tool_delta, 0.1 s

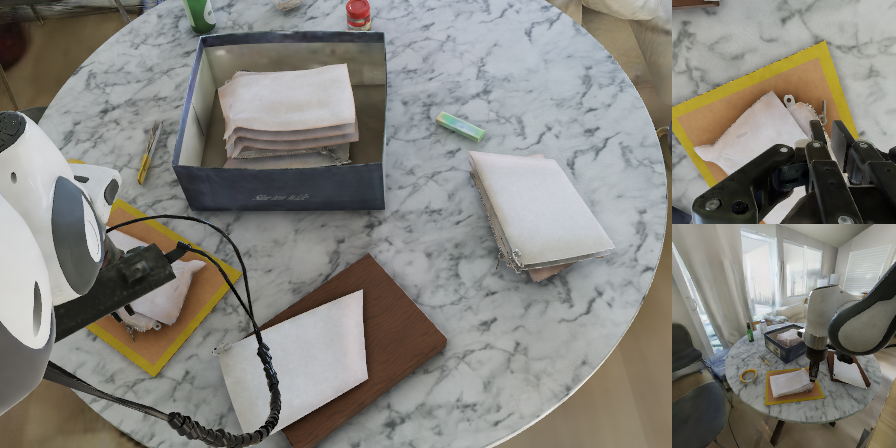R -346 775 399, 0 100 0, -86 0 -51, 14. Camera 869, -7 83 55, 100 9 0

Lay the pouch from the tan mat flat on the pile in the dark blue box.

R501503504500500500501
